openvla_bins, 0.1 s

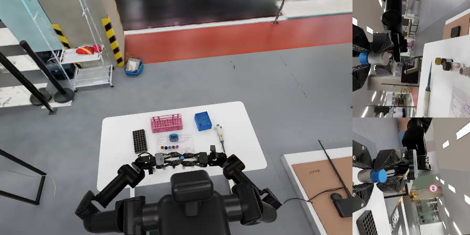R 28 264 1220, -100 1 1, 0 -73 68, 21. L 34 246 1199, 96 -8 25, -22 -76 61, 20. Camera 1366, -3 -54 -84

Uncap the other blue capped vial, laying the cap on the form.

128 128 128 124 137 138 21 128 128 128 132 119 118 20
